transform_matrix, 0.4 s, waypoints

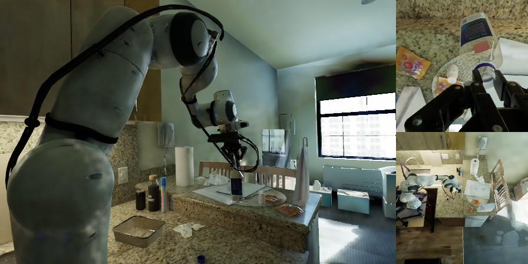R 718 51 343, 29 -2 -96, 3 100 -1, 23. Camera -120 -338 490, 81 59 1, 59 -81 -2
matrix: -0.957 0.030 0.290 0.718 0.024 0.999 -0.023 0.051 -0.291 -0.015 -0.957 0.343; gripper: 0.023

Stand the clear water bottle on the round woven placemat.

matrix: -0.958 -0.098 0.268 0.840 -0.095 0.995 0.025 0.047 -0.269 -0.001 -0.963 0.328; gripper: 0.022
